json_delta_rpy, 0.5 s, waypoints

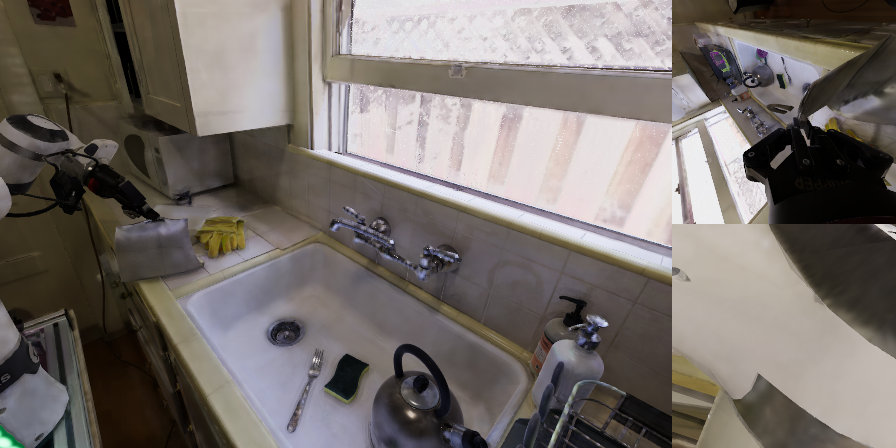R 315 -297 186, -65 -49 -59, 67 -1 -74, 9. Camera -533 -173 559, 67 -58 -47, -64 -76 2

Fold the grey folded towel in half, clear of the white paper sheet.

{"arm": {"position": {"x": 78.0, "y": -6.6, "z": -32.7}, "rotation": {"roll": -0.1, "pitch": 13.6, "yaw": -0.5}, "grip": 0.01}}
